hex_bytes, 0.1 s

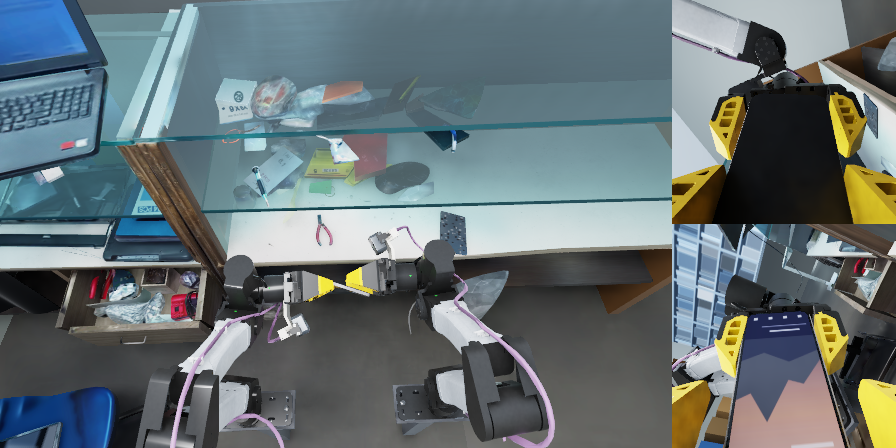R 13 757 346, -100 0 -4, -1 94 34, 92. L -37 759 332, 100 1 4, -2 93 36, 70. Camera 956, -2 84 54, 100 3 0

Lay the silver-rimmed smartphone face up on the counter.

7E780780A8008008000008008008008008008004BD
